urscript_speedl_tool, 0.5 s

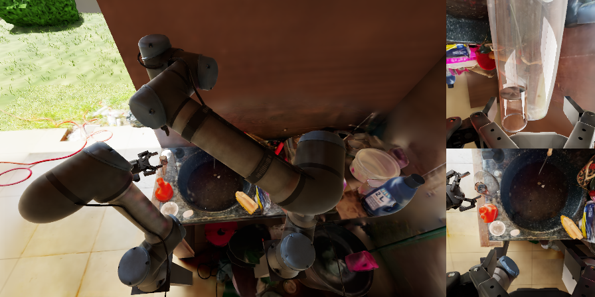R -167 480 455, 0 100 0, 100 0 8, 88. L -364 800 567, 87 14 47, -47 -6 88, 87. Camera 972, -1 78 62, 100 2 0

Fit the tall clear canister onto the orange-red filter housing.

speedl(in_tool([0.000, 0.000, 0.000, 0.00, 0.00, 0.00]), a=5) # right
rq_move(0) # right
speedl(in_tool([0.002, -0.005, 0.043, -0.01, 0.01, 0.00]), a=5) # left
rq_move(12) # left
